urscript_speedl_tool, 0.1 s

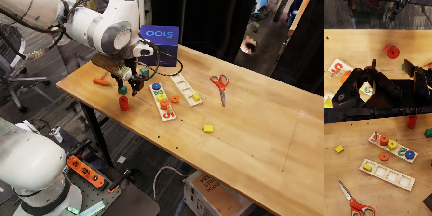R -129 596 619, -7 100 -5, -82 -3 57, 60. Camera 698, 0 75 67, 100 0 0

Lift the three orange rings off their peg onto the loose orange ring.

speedl(in_tool([-0.066, -0.129, -0.008, 0.00, -0.11, -0.34]), a=5)
rq_move(67)
